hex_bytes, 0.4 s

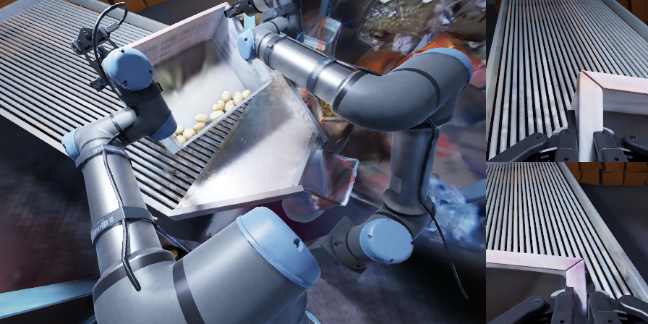R -55 395 841, -64 51 57, 67 0 75, 10. L -407 409 510, -63 51 58, 66 -5 75, 11. Camera 800, 0 89 46, 100 0 0

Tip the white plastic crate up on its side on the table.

8B683B8E683F8767DAFFF86D8318628498867D8FFF
